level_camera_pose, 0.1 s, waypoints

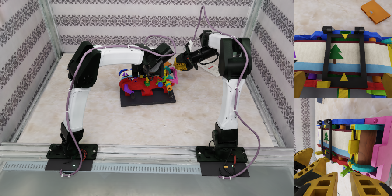R 143 655 921, -83 55 10, 56 82 10, 13. L 0 662 887, -11 69 72, 99 2 13, 92. Camera 820, 0 69 73, 100 0 0
R536664480417555510556582510013 L500665472489569572599502513092

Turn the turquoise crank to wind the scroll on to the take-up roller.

R536664480417555510556582511012 L500664470488568572599503513093
